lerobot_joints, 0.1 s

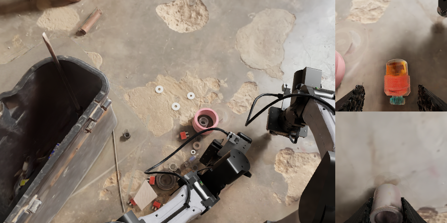R joints -25 104 66 -51 0 -2, 285 -364 40, 1 0 -100, -41 -91 0, 27. L joints -64 118 66 8 -14 -11, 260 -213 45, 51 -52 -68, -73 -69 -2, 53. Camera 130 -11 877, 31 -6 -95, -20 -98 0
{"right_j1.pos": -24.9, "right_j2.pos": 103.9, "right_j3.pos": 65.7, "right_j4.pos": -50.9, "right_j5.pos": 0.0, "right_j6.pos": -1.5, "right_grip.pos": 29, "left_j1.pos": -63.8, "left_j2.pos": 117.9, "left_j3.pos": 66.1, "left_j4.pos": 7.6, "left_j5.pos": -14.0, "left_j6.pos": -11.2, "left_grip.pos": 57}

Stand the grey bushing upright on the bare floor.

{"right_j1.pos": -24.9, "right_j2.pos": 106.5, "right_j3.pos": 65.5, "right_j4.pos": -50.1, "right_j5.pos": 0.3, "right_j6.pos": -0.6, "right_grip.pos": 18, "left_j1.pos": -64.2, "left_j2.pos": 120.9, "left_j3.pos": 66.0, "left_j4.pos": 11.1, "left_j5.pos": -14.0, "left_j6.pos": -12.3, "left_grip.pos": 57}
